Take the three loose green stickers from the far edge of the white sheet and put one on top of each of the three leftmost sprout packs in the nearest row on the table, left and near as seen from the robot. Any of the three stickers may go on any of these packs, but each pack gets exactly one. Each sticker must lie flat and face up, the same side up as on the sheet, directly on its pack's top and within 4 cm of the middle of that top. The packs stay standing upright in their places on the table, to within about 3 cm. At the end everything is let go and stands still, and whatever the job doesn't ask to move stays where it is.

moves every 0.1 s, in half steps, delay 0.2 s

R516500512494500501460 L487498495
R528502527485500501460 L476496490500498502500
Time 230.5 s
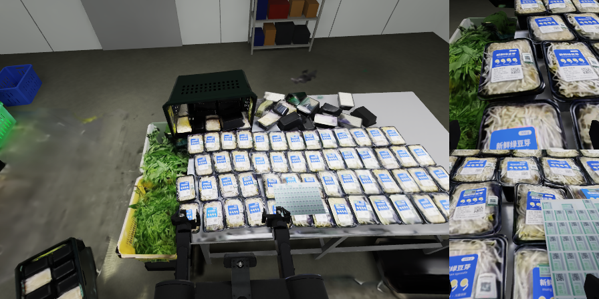C552 R560798377496537593600501504100e576793257 L444794373495534594600501505099e438793252

R546492546484500498460 L457492483
R559492554482502500479 L444490476499496504500
R561498552480502499494 L436492474499494506500
R562504550478502499500 L442488476499494504500
R561502552478502499500 L445488474499494504500
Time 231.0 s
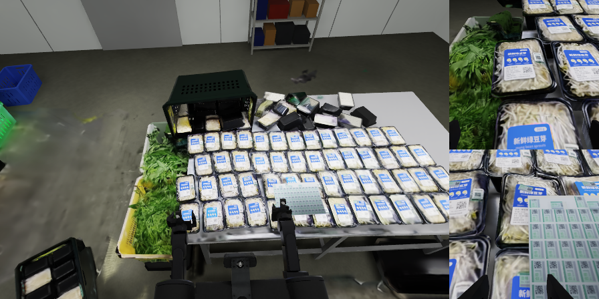C552 R568798384496550586600500505043e581792267 L437793371494534594600499507099e435792250

R561500552477502501500 L441488473501494504500
R559502552477502501500 L440488475501496504500
R562504550478502499500 L440490475499496504500
R560506550477502501500 L440486475499494506500
R562504550475502500500 L444486476499494506500
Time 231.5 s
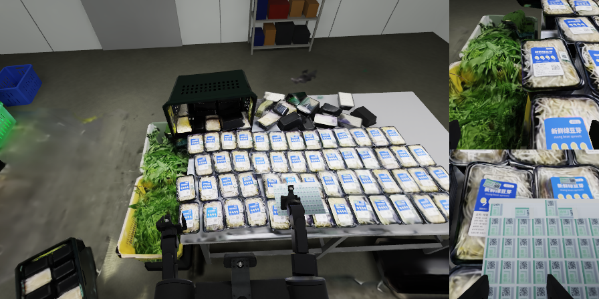C552 R581798395496567574600500505043e591786284 L424791365489535593599498512099e430790244

R558504549475502500500 L446486477
R558504549477502501500 L442488476499496504500
R555510546475500502500 L438488475499494506500
R553514546473500502500 L444486476499496504500
R552516548473502502500 L444486476499496504500
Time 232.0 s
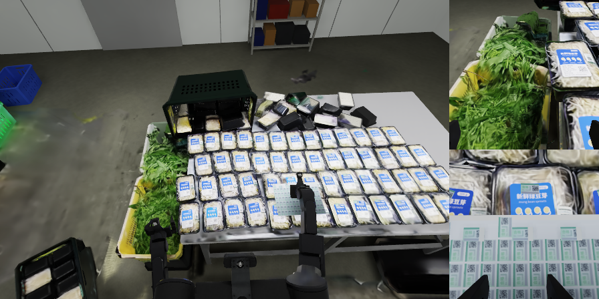C552 R596797407498580560600500504043e598776301 L411789360485535593599499517099e424787239

R551520545473500502500 L440486475499494506500
R544532538479500501500 L444488476499496504500
R541544526485502501500 L448490477499496504500
R525540508488502499500 L461494484499496506500
R510540494490502500500 L466496486
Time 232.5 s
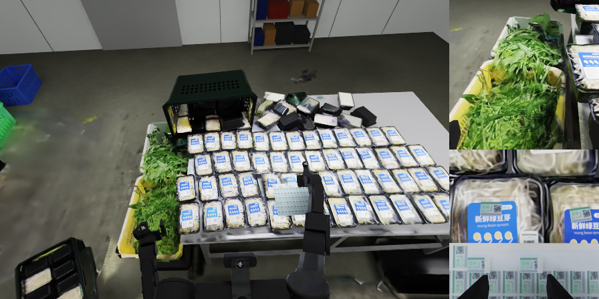C552 R608799419497589546600501505043e603761318 L399786355481534592598499521099e419783235

R501534496 L466498486498498501500
R499530498 L459500484495496505500
R497524497 L470500489
R494514501 L476502490
R493508502 L476504490498498501500
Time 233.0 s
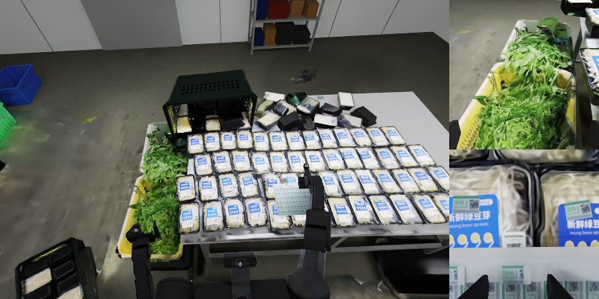C552 R611807419498590543600501504043e603758320 L393783352478533592597500523099e416781232

R493506502 L475502492
R495506503 L478504490
R495508503 L476502490497498503500
R494508501 L476502490
R494506501 L483502494
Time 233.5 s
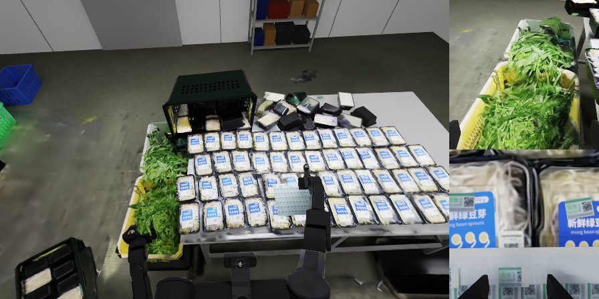C552 R611808419498590542600501504043e603758320 L389783350477533592597499524099e415780231

R494504501 L486504497
R494504501 L490504498
R494504501 L492504498
R494504501 L492502498
R493502502 L492502498
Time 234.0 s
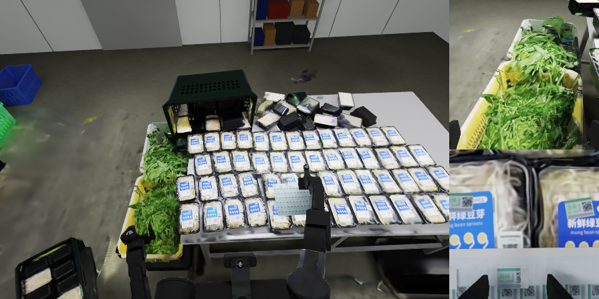C552 R611809419498591542600501504043e603758321 L388783350477533591597499525099e414779231

R493500502 L494504499
R493500502 L497504497
R496500501
hold
hold
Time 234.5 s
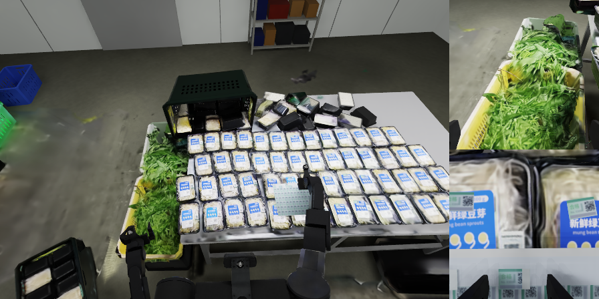C552 R611809419498591542600500504043e603758321 L387783349477534591597500525099e413779230

hold
R496506501
R494510501
R492512498
R497514497
R500518498
R503518495
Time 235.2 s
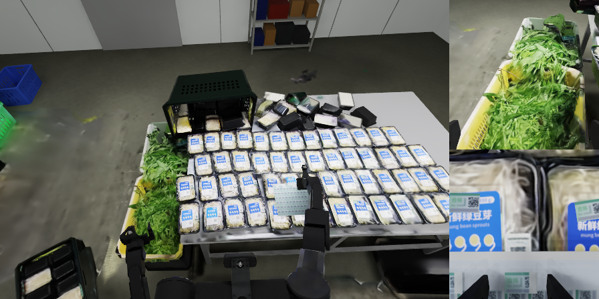C552 R609810419497591542600501505043e603758321 L387783349476534591597501525099e413779230

R501510496
hold
hold
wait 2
R500500500500500500478
R500496500500500500478
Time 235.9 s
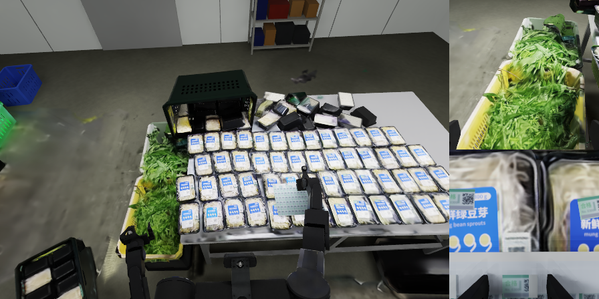C552 R610812419498591542600501504043e602758321 L387783349476534591597501525099e413779230

R500496500500500500490
R500496502
hold
hold
hold
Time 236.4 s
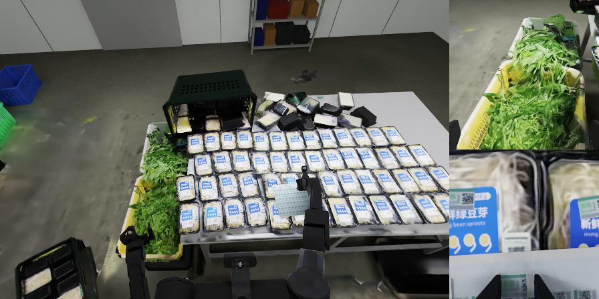C552 R610812419498591542600501504024e602759321 L387783349476534591597501525099e413779230

hold
R494482499
R487464495
R459464490
R435482478503496503500
R422492473503492505500
R428490476505496503500
R433486478506498501500
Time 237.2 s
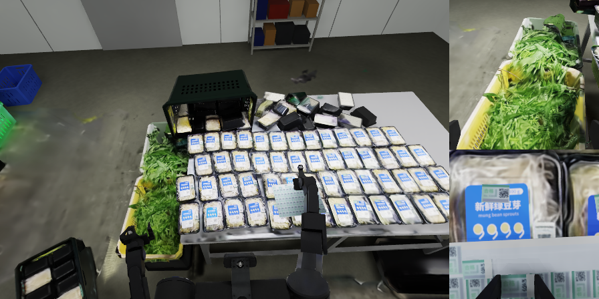C552 R601807416498592540600499507024e600764318 L387783349476534591597501525099e413779230

R430492475504496501500
R429498472504494501500
R431500471
R433500471502496500500
R427500472502494500500
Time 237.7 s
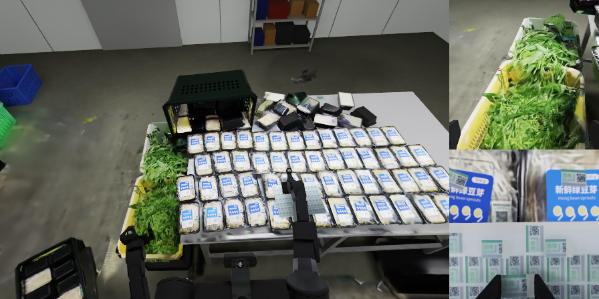C552 R583805409496591542600500509024e592773311 L387783349476534591597501525099e413779230

R427500470500494500500
R428502468e480520481
R429502470502494499500e481518483
R428504468500492498500
R426504467500494500500
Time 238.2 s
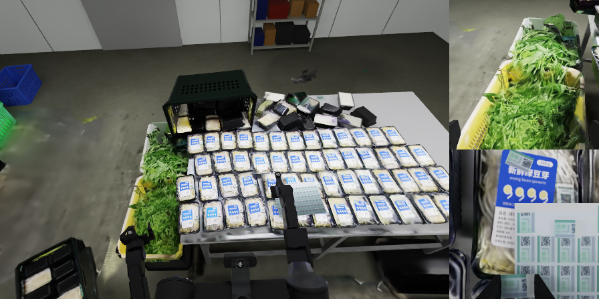C552 R567805404495590542599500511024e585779308 L387783349476534591597501525099e413779230

R423504469500494500500
R428504468500494500500
R428504468500494502500
R428504466500494500500
R428504468e476510488
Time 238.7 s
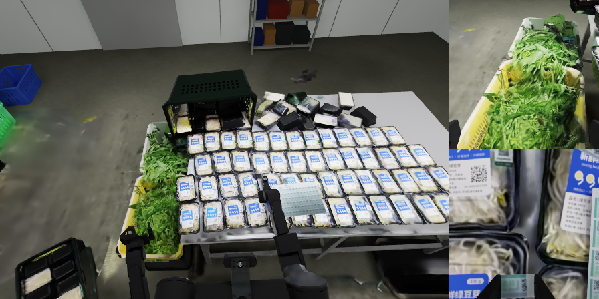C552 R550805397493590542599500516024e577783305 L387783349476534591597501525099e413779230

R426504467500494502500e476510490
R428504466500492500500
R428504466
R424506465498494500500
R426506465498494500500
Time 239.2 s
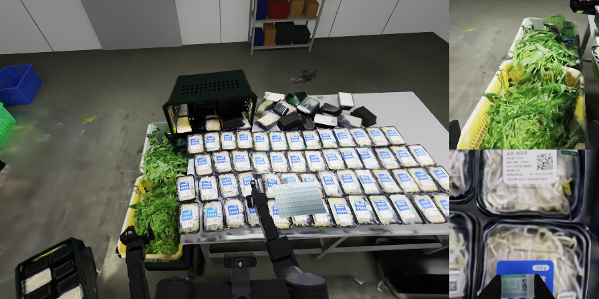C552 R533805391493590543598499519024e570785303 L387783349476534591597501525099e413779230

R431508469500494502500e479504495
R438510468e484502496
R459510475
R466516479
R469520482498498500500
